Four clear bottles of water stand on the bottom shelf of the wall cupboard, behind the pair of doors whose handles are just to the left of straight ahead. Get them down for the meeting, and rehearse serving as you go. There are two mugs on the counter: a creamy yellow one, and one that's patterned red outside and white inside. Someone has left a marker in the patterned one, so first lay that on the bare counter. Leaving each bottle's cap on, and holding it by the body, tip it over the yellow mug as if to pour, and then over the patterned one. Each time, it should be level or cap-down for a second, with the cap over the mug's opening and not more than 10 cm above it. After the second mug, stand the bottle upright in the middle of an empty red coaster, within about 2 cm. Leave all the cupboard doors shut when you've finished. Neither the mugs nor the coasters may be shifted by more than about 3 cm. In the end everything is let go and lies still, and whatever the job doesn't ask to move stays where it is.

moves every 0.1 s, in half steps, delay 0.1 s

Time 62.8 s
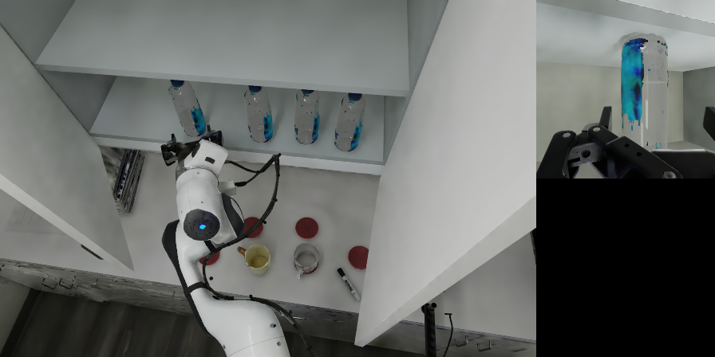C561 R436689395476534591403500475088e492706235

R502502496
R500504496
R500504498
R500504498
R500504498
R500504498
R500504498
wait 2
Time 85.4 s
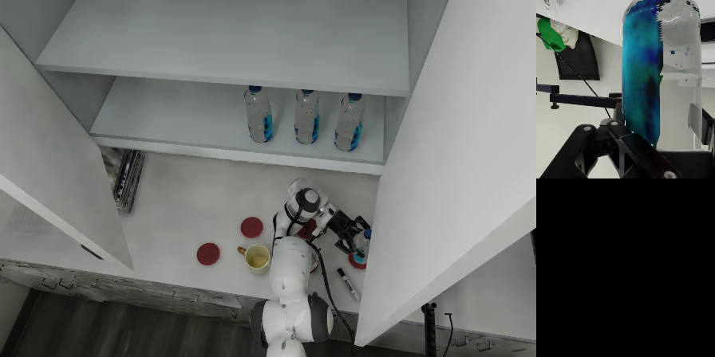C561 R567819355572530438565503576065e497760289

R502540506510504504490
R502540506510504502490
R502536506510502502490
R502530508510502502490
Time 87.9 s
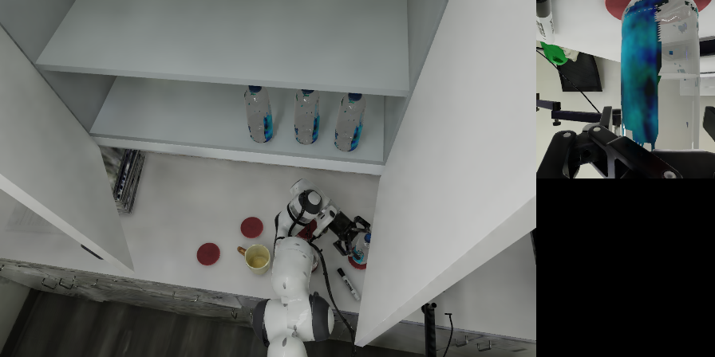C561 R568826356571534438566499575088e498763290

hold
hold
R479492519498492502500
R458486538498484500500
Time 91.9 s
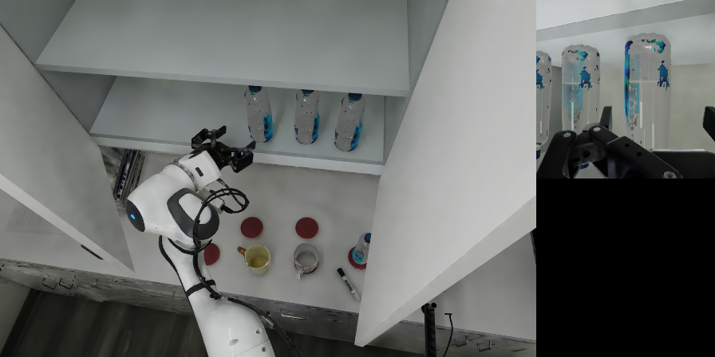C561 R470689390552534578416500555088e486707237

hold
hold
hold
hold
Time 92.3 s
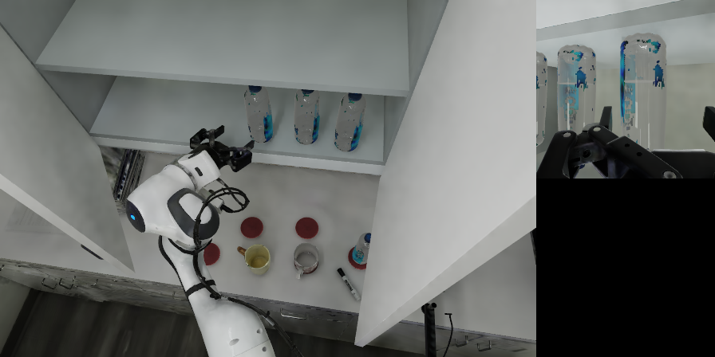C561 R469689390551534579416500554088e487707237

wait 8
R517498517
R534498537
R547498562
R551498576502498498500
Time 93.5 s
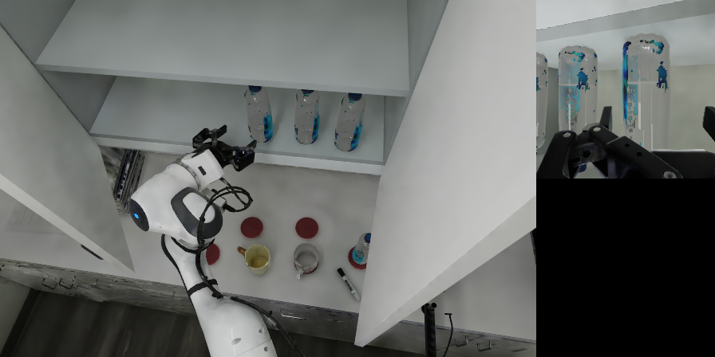C561 R471690392550535579416500554088e487707238

R542496578
R529494575
R519492567
R513488561502498498500
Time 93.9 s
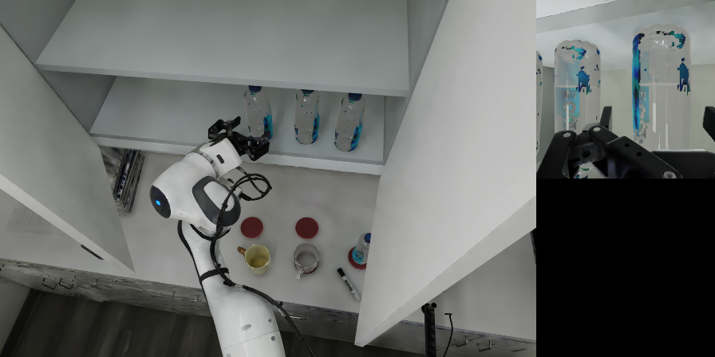C561 R479691399550535579415500553088e488709242

R510488556
R506488546
R506488540
R504490538
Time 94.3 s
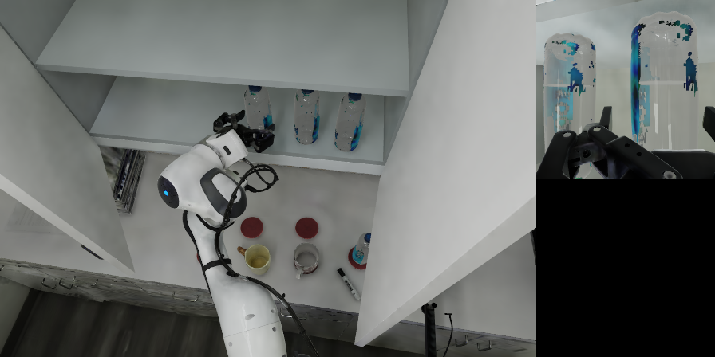C561 R482691404549535580415500552088e487711247

R504490536
R506490538502498498500
R506492538
R504492534
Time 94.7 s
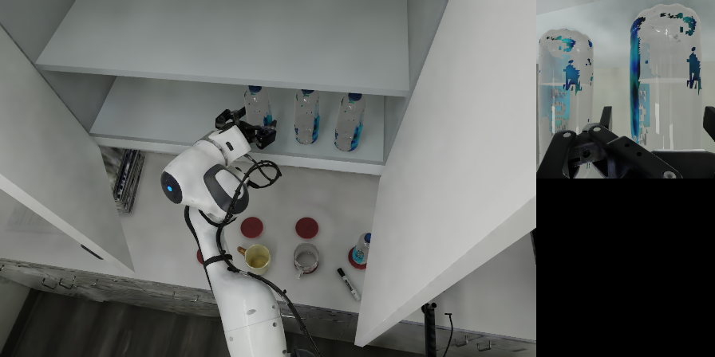C561 R483690407548535580414500552088e487712249

R501492528
R497492522
R495492520
R495494518
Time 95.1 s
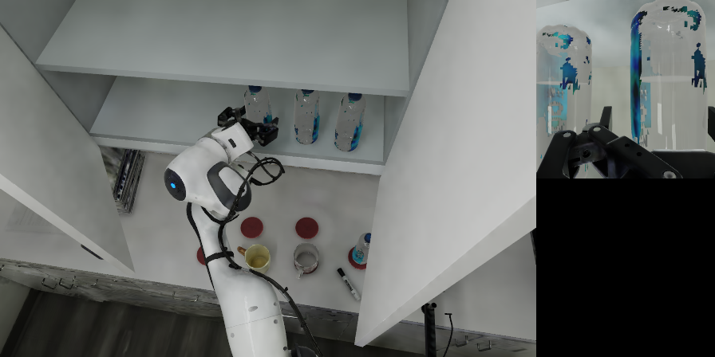C561 R484690409548535580414500551088e487713251

R495494516
R496492510
R496490504
R496490498
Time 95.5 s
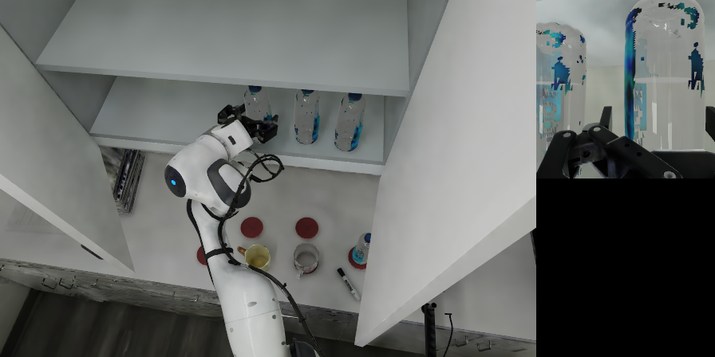C561 R483690411548534581414500551088e486715254

R498494496
R500498494
R502502496
R502504496
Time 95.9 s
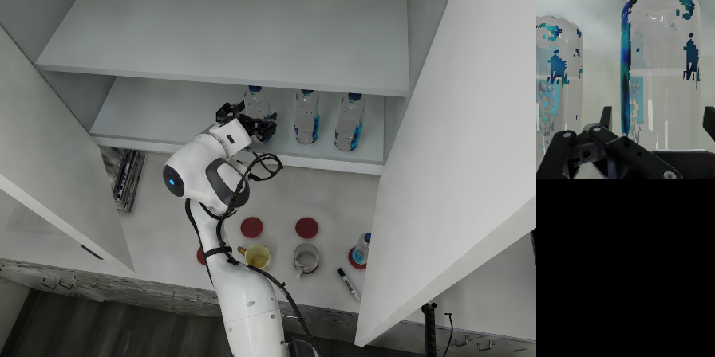C561 R483689411548534581414500551088e486715254

R502504496
R502504496
R502504496
R502504496
R502504496
R502504496
R502504496
R500504496
R500502496
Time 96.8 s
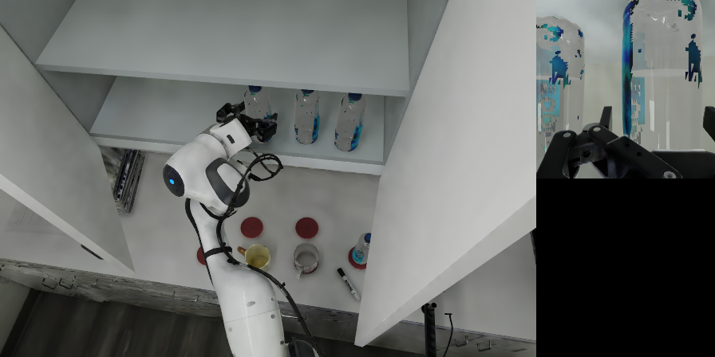C561 R483689411548534581414500551088e486715254

R500502496500500500460
R500502496500500500460
R500500496500500500460
R502500496500500500460
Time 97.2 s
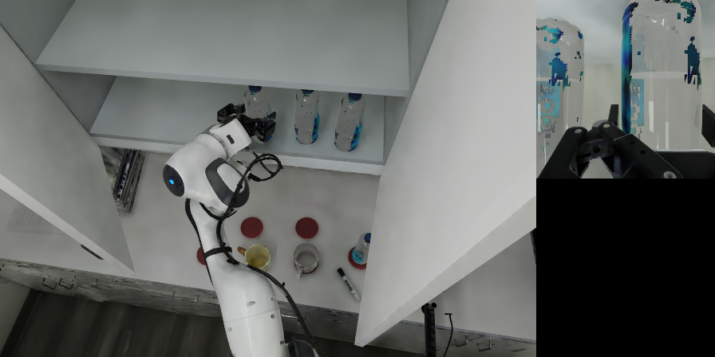C561 R483690411548534581414500551071e486715254

R502498496500500500460
R502498498500500500460
R500498498500500500460
R500498500500500500460
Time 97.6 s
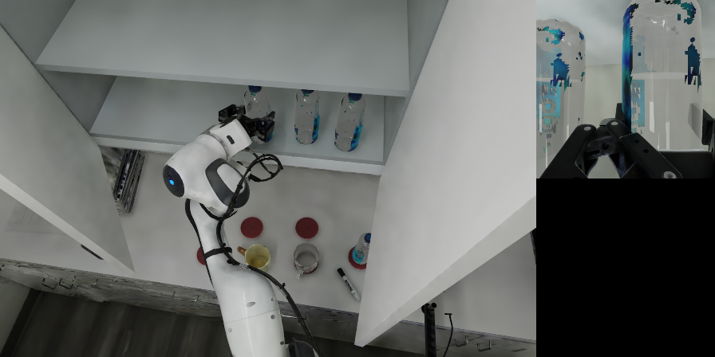C561 R483690411548534581414500551065e486715254

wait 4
R497482484502494500490
R497466468502488500490
R491466440500486500490
R486472417498488500490
R482484407498490500490
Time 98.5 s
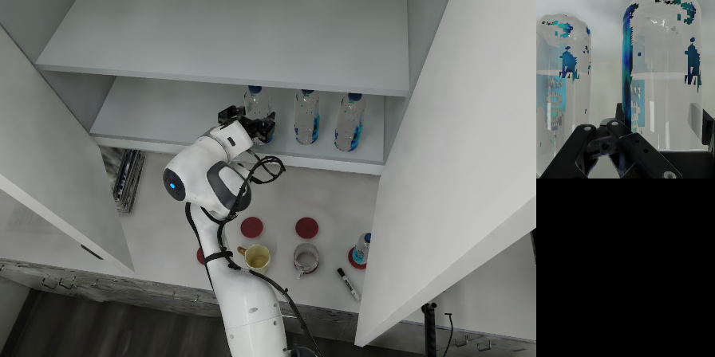C561 R483687407547534581413500550065e487712249

R479498399494492496490
R481510395490496490490
R487516392485498487490
R492512418489500486490
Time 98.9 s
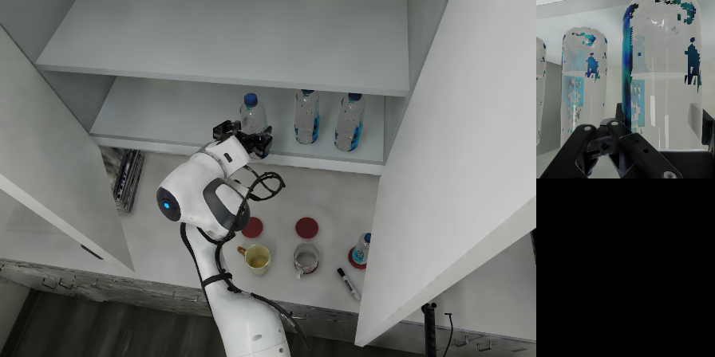C561 R481686393544538581412503547065e490706237

R497524426487502483490
R503538430483504477490
R503544438481506473490
R501552442479506471490
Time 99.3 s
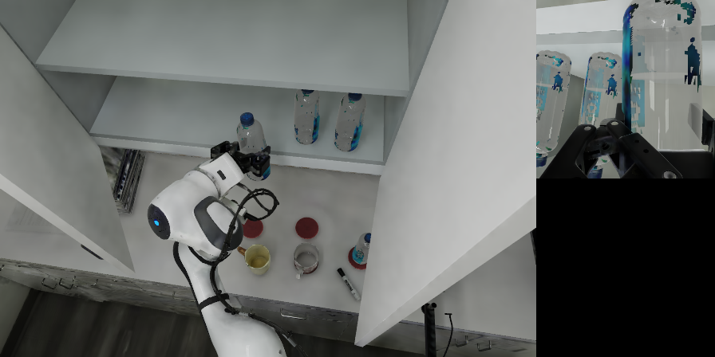C561 R480692382548543576413513548065e493704228

R504556446477506467490
R504548458481506471490
R506552464481506469490
R509554468480506467490
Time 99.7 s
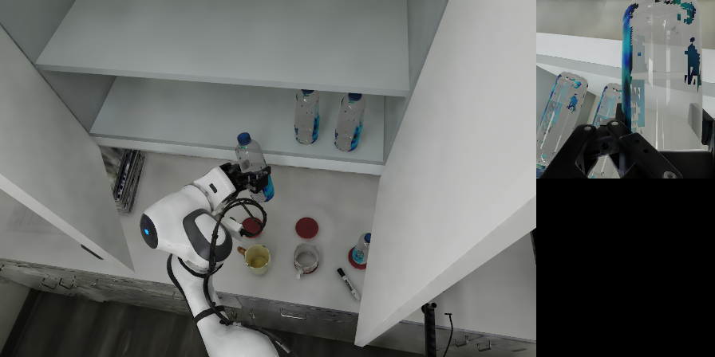C561 R480704374556547568417530548065e493703224

R509548474483504469490
R507552476483504469490
R509554476481504469490
R509550478483504471490
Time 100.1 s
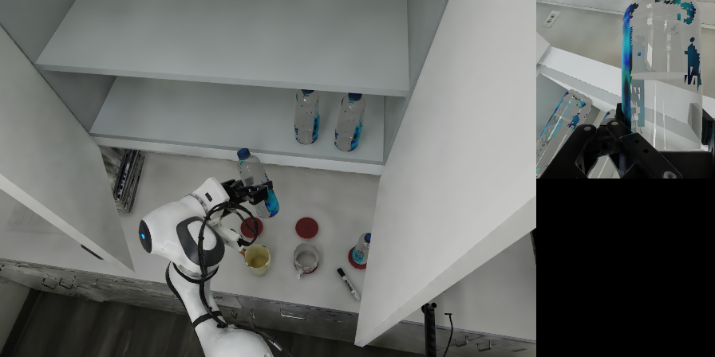C561 R482716369565548560424546545065e493703223

R509554480481502469490
R509556484481502469490
R509556486481500469490
R508560490481500469490
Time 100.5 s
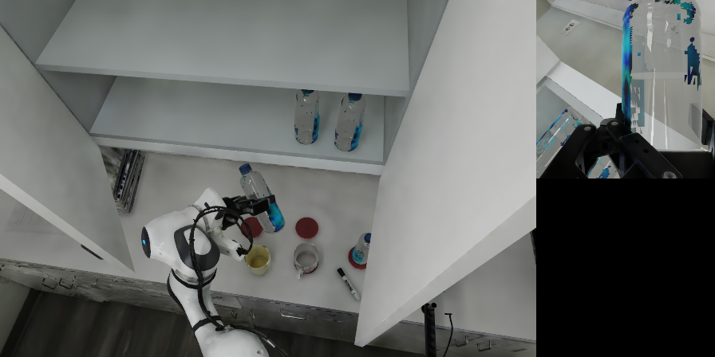C561 R484728363572546552432561540065e492703223

R508562492481500469490
R508562494481500469490
R506564494481500469490
R506564494481500469490
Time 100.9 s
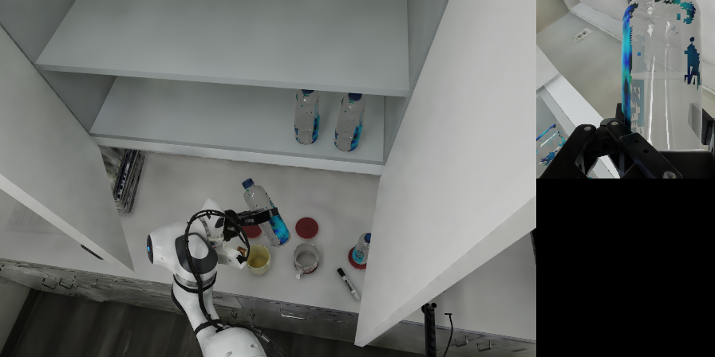C561 R486742359578543545441574532065e491703224

R506564494481498469490
R504564494481498469490
R502564494479496469490
R502566494479496469490
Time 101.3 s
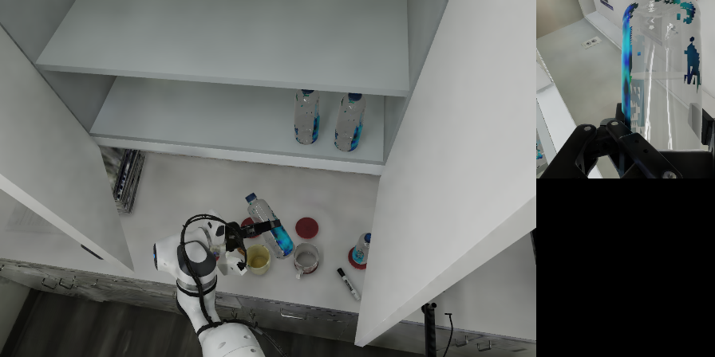C561 R488756355584539539451584522065e489704227

R498540502487496477490
R494540500487496477490
R492542498485496477490
R490554494483496473490
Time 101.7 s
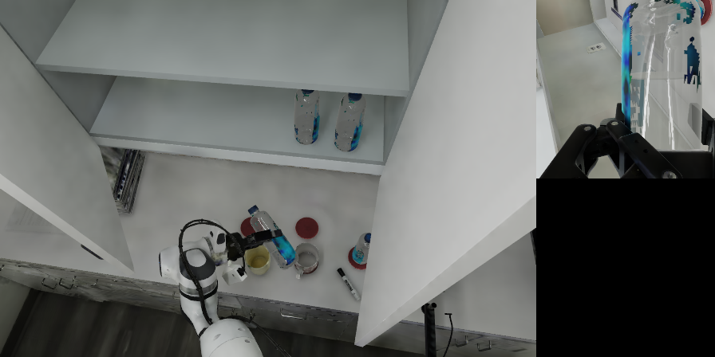C561 R489767351587534535460591512065e487705230

R490538500487494479490
R488544501487494479490
R488548499485494477490
R488556495481494475490
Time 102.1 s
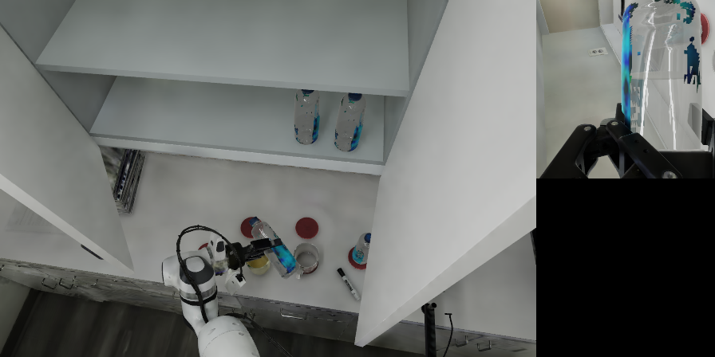C561 R490778347590530532468595502065e485706234

R486542503487494479490
R486546501485492481490
R486550499485492479490
R486556495483492479490
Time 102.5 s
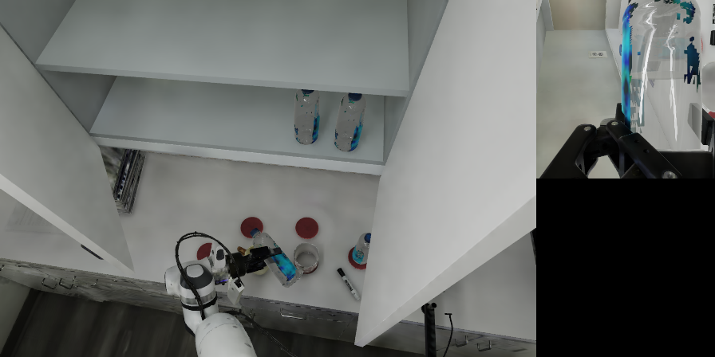C561 R490788343592525530477597491065e482708237

R486544501487492481490
R484538505487492483490
R484530509489492484490
R486524511491494486490
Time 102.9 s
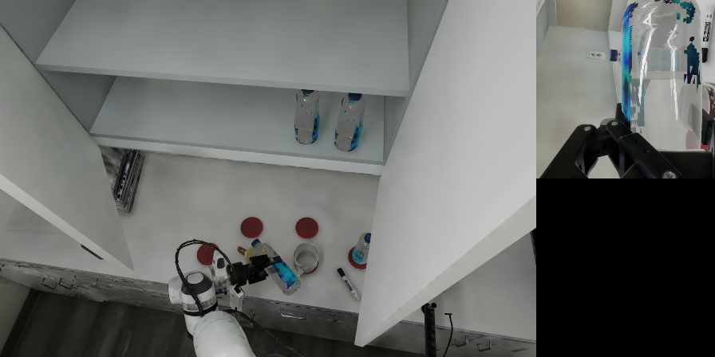C561 R490798338593521529484597481065e480710241

R485520513493494488490
R485514515496494490490
R485510517498494492490
R485506517498494492490
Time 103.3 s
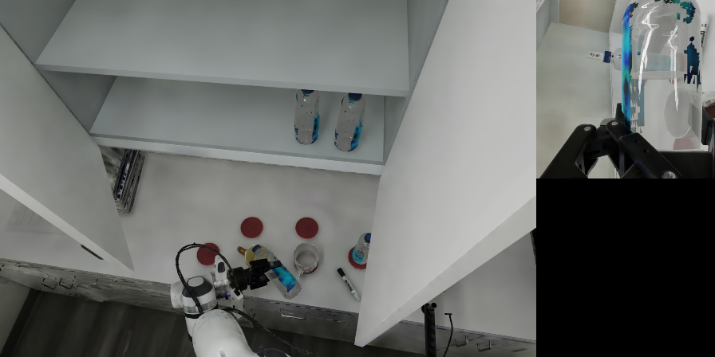C561 R490804336594519528488596475065e478711244

R485504519498494492490
R485504519498494492490
R483504519498494492490
R483500519500494494490
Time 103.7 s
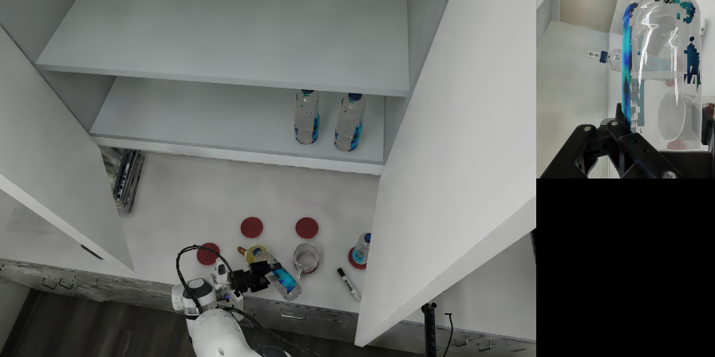C561 R490806335594518528490596472065e477712245

R483494521502494496490
R483490523504494496490
R483486525504494496490
R485486525504494496490
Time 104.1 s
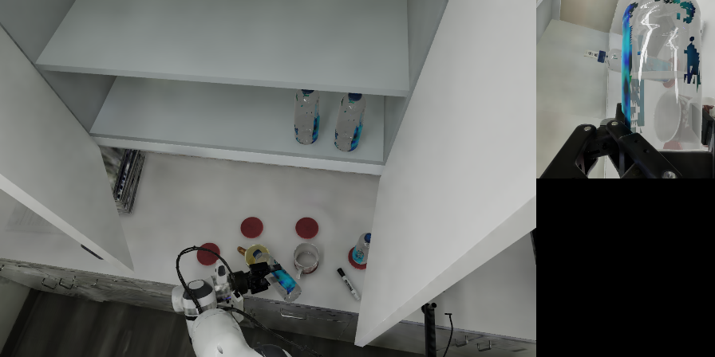C561 R490808335594518528491595471065e476713246

R485486525504494496490
R485490523504496498490
R489494519
R493496512
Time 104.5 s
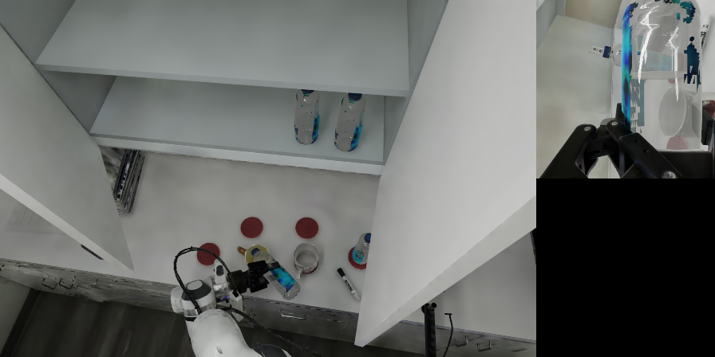C561 R489806336594516531493596472065e476713246

R496500508
R500502504
hold
hold
